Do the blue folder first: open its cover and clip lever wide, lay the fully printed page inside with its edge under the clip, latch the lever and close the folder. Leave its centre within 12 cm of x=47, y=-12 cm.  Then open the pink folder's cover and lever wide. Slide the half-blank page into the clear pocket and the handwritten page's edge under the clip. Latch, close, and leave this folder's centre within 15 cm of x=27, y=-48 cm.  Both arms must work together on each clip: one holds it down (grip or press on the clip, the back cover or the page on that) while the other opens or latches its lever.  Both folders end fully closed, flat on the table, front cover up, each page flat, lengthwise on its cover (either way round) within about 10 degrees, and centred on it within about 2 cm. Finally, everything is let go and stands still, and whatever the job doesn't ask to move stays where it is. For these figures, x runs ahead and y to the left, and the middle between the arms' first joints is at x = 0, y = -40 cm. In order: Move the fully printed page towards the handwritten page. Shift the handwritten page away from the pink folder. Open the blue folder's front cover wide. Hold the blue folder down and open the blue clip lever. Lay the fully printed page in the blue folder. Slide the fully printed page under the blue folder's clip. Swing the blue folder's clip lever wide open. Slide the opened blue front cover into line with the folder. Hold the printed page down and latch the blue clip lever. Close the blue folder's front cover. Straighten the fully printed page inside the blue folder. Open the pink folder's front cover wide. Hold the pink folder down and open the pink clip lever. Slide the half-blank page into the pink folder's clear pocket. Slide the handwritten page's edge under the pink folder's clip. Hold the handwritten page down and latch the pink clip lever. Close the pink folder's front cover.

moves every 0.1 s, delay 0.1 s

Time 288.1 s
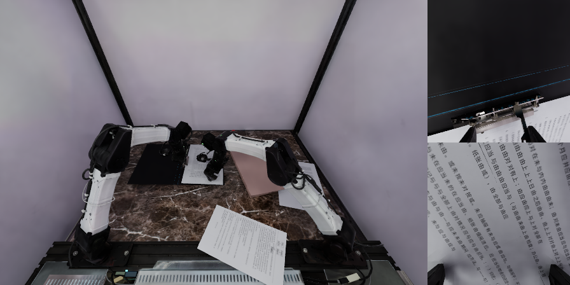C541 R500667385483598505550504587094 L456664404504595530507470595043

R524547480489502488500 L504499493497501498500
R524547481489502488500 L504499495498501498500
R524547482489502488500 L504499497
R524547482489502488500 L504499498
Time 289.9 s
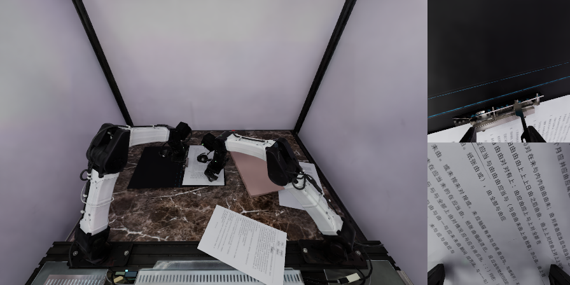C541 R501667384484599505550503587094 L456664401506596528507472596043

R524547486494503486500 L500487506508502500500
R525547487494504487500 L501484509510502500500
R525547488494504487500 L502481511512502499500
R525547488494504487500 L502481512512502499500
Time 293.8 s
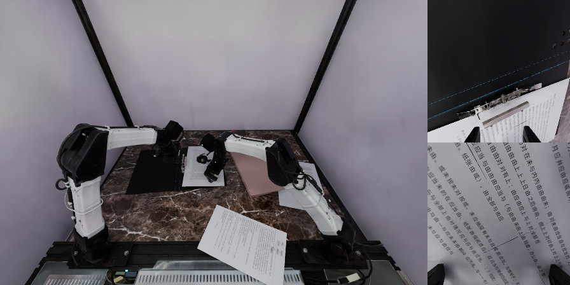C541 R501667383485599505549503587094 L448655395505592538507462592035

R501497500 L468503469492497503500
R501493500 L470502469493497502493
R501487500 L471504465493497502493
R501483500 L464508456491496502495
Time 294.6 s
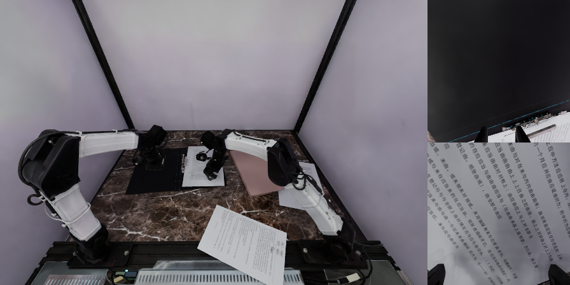C541 R500664383484599505549503587094 L432654379500596529501471596021

R503484498 L471508465492497502500
R504491497 L471507465492498501493
R506498496 L470509463491498501493
R506499497 L463511456489497501495
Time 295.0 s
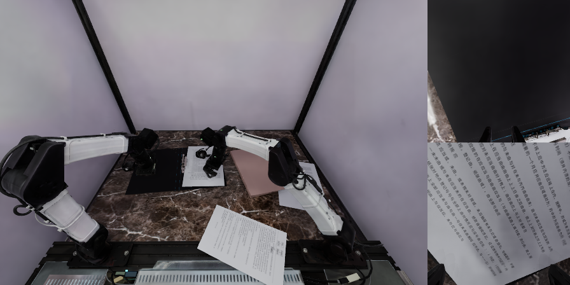C541 R500660384483598506549503587094 L423654372499597525496475597015

R505498497 L472509464491498501500
R504498498 L473509464491499500495
R503498498 L473512462491499500495
R502498499 L466515456489498500500
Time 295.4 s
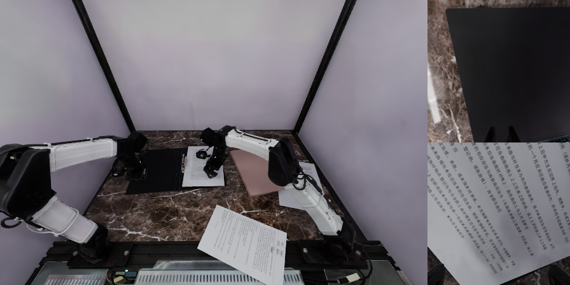C541 R501660383485599505549503587094 L415654364498598520492480598008

R501498499 L474512463490499500500
R500498500 L476516465490499499495
R500497501 L475521463490500499495
R500497501 L475524463490499499500
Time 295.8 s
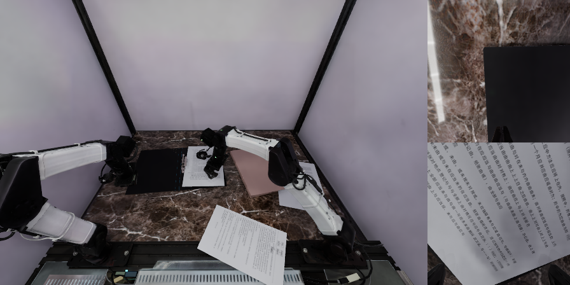C541 R501660383485599504549504587094 L406656356497599514488486598000

R500498501 L483529474493500499500
R499498500 L494533487496502499500
R499498500 L499534496497503499500
R499498500 L499531501497502499500
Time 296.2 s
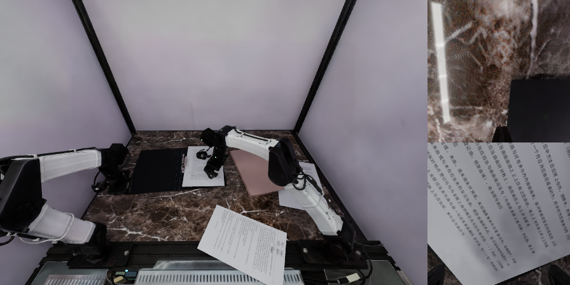C541 R501660383485599504549504587094 L401662350497600509486491599000

R500498501 L498521506
R500498501 L497514507
R500498501 L495510508499503500500
R499498500 L492507511499505500500
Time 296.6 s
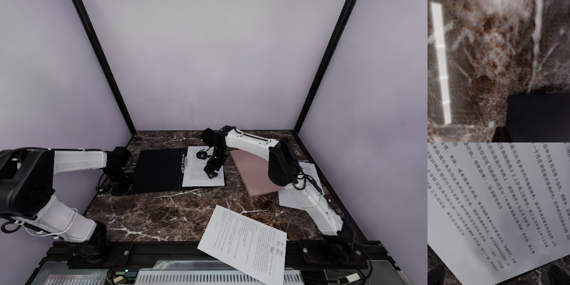C541 R501660383485599504549504587094 L400668352498600507487493599000

R499498500 L489504520500508499500
R499498500 L486503525500510499500
R500498501 L485503528500512499500
R500498501 L485503528499513499500
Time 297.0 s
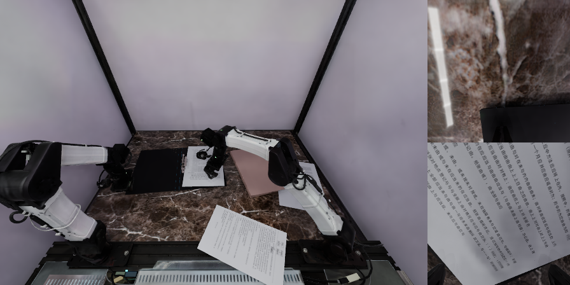C541 R501660383485599504549504587094 L397668358498600507492493599000

R500498501 L486503528499514499500
R499498500 L487504528499514499500
L488504526498515499500
R499498500 L489505525497515499500
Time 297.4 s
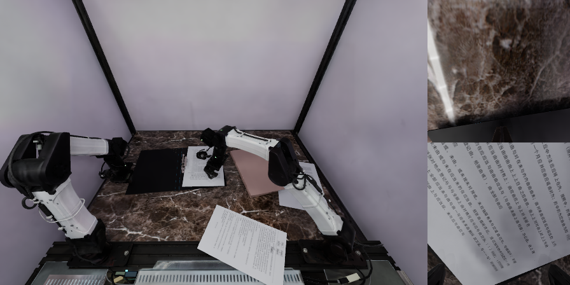C541 R501660383485599504549504587094 L392668370499600510503490600000

L490505522497514499500
L492505518496512499500
R500498501 L494504512496511499500
L495503509496510499500
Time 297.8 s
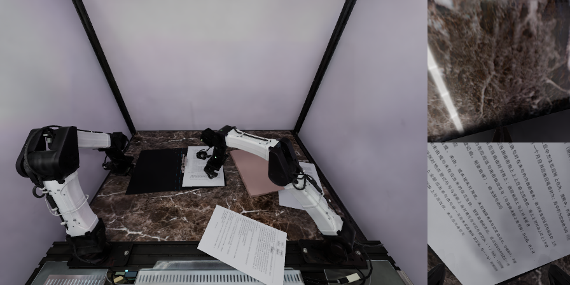C541 R501660383485599504549504587094 L389668380500599510514490598000

L496493501496507499500
L496485494496504499500
L497486490496502499500
L499484490496502499500
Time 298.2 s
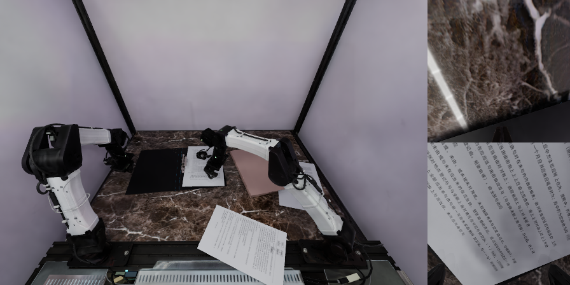C541 R501660383485599504549504587094 L388666383500600509521491597000

L500481492
L500478495
L500479496
L500482495
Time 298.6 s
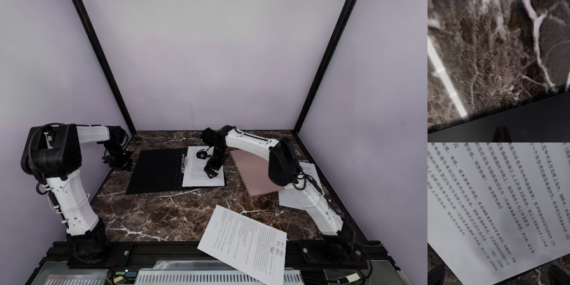C541 R501659383485599504549504587094 L388662383501600507521493597000

L500484495
L500485495
L500485496
L500486495
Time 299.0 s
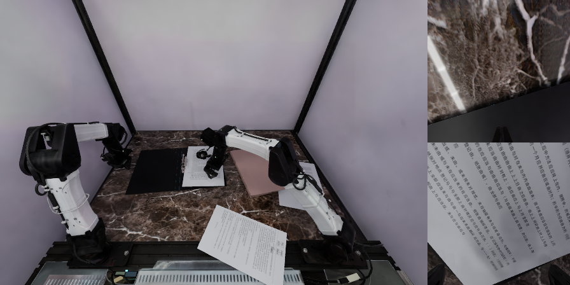C541 R501659383485599504549504587094 L388659383501600507521493597000

L500489495
L500491495
L500493496
L500493496
